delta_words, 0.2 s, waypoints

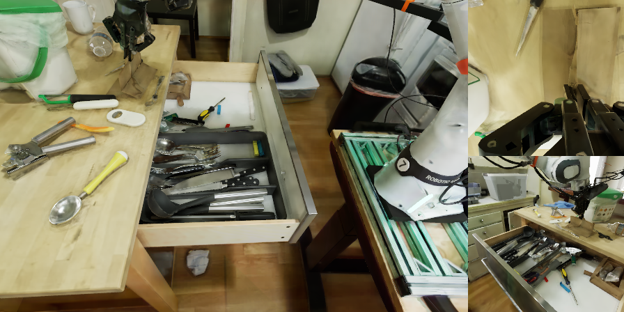R -283 335 656, -32 94 5, 94 33 -11, 9. Camera 425, 4 76 65, 100 -6 0

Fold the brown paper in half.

R left 27 down 20 away 5 tipleft 6 close 8
